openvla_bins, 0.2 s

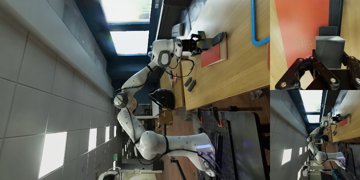R 458 -291 842, 100 -2 -5, -2 -100 0, 58. Camera 516, -100 1 4

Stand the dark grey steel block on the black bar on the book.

128 128 128 128 128 128 54
